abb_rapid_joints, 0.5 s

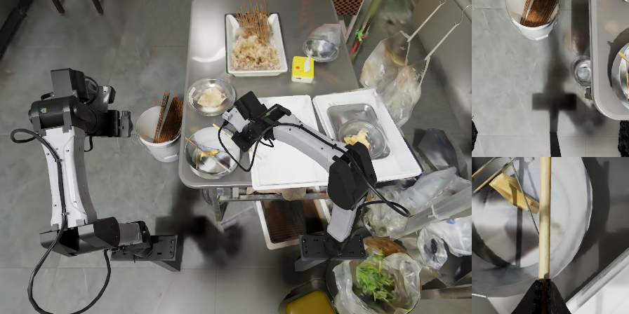R joints 41 105 88 -47 -6 -9, 327 -2 138, 26 37 -89, 78 -62 -3, 6. L joints 11 76 99 -85 7 10, 272 348 307, 47 -2 -88, -1 -100 2, 94. Camera -164 10 952, 47 0 -88, 0 -100 0
T_ROB_R: MoveAbsJ [40.7,105.3,88.5,-46.7,-6.4,-9.1], vmax, fine, tool0;
T_ROB_R: g_MoveTo 5.6;
T_ROB_L: MoveAbsJ [11.4,76.4,99.2,-84.7,6.7,9.6], vmax, fine, tool0;
T_ROB_L: g_MoveTo 94.0;

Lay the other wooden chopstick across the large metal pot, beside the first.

T_ROB_R: MoveAbsJ [45.3,112.4,99.0,-46.3,-2.4,-4.1], vmax, fine, tool0;
T_ROB_R: g_MoveTo 0.0;
